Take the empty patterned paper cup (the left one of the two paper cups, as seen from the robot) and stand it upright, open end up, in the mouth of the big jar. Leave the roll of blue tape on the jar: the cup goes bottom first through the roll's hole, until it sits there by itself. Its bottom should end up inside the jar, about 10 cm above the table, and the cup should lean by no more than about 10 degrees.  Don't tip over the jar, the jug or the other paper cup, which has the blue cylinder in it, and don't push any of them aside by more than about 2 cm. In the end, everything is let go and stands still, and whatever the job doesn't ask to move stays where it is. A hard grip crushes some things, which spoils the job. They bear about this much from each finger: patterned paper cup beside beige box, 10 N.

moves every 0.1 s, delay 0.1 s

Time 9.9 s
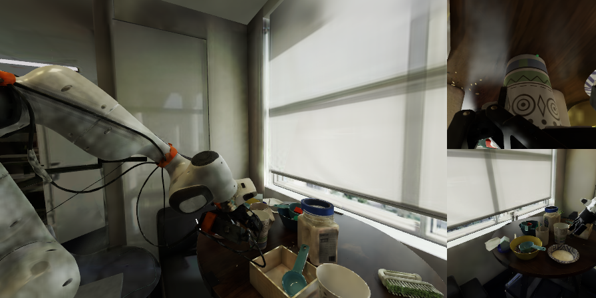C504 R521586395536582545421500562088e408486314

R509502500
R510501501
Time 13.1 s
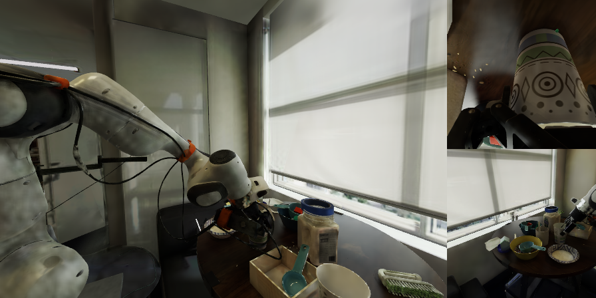C504 R532586401535582545421500561082e417486324

R499467498
R498455497
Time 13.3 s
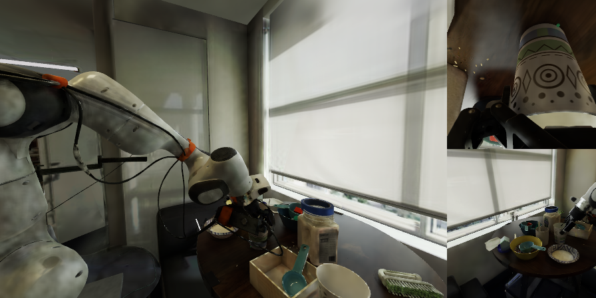C504 R533583402535582545421501561082e416486324

R497446496
R497436495
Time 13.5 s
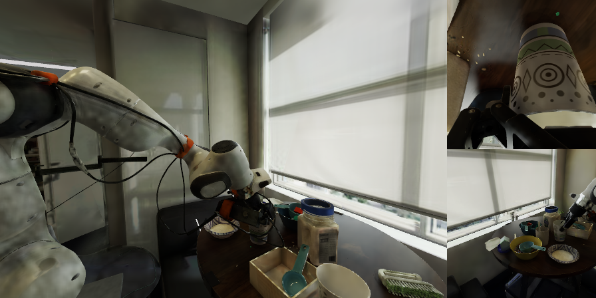C504 R533578402535582545420501560082e414486322

R498430494
R501428492
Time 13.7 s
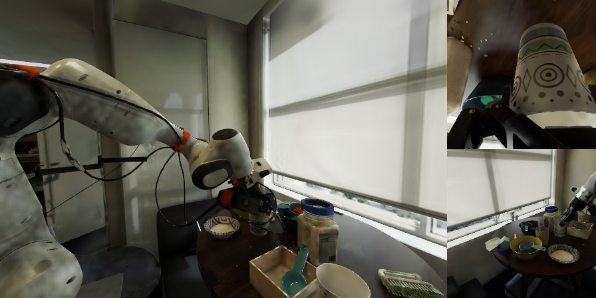C504 R534569402535582546420500560082e412486319

R505428491
R512431488
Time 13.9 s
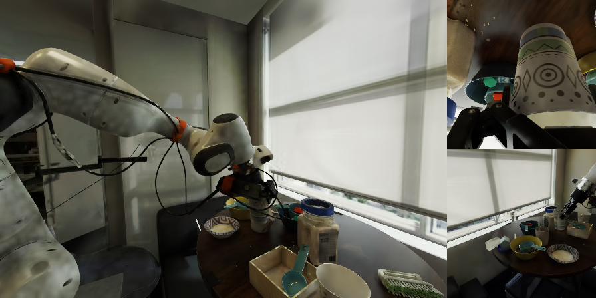C504 R534558402534581547420500560082e410486316

R519434486498503500500
R531444482498503500500
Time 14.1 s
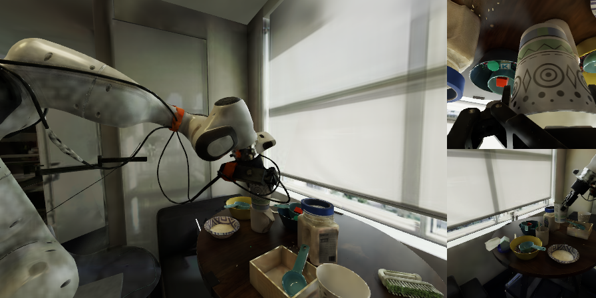C504 R536547400534581548419499559082e408486315

R542453479497503500500
R542472481497503500500
